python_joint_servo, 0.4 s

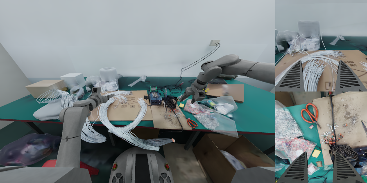R joints 18 -75 -85 -92 -35 57 61, 432 -407 145, 34 -6 -94, 19 98 1, 88. L joints 72 6 -13 -135 -4 64 -10, 499 318 180, 94 1 -35, 1 -100 0, 118. Base. Camera -118 23 573, 86 1 -50, 0 -100 -1
right.servo_j([0.311, -1.302, -1.485, -1.599, -0.607, 1.002, 1.067])
right.gripper.move(0.088)
left.servo_j([1.264, 0.107, -0.226, -2.360, -0.069, 1.115, -0.178])
left.gripper.move(0.118)
base.move(0.000, 0.000, 0.000)

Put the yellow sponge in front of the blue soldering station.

right.servo_j([0.257, -1.193, -1.506, -1.448, -0.633, 0.809, 1.083])
right.gripper.move(0.057)
